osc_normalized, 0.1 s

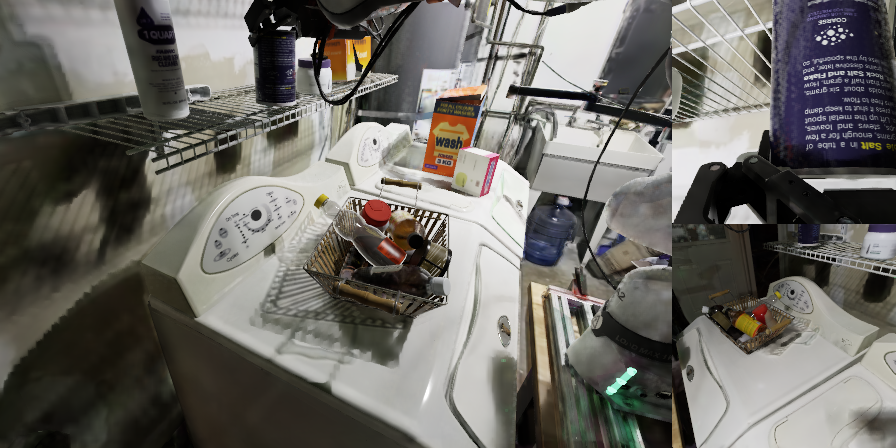R 787 8 436, 73 -26 -63, 33 94 0, 84. Camera 345 629 467, 34 -79 -51, -90 -43 6

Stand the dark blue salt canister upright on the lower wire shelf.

[0.058, -0.040, -0.010, 0.000, 0.000, -0.016, 0.01]
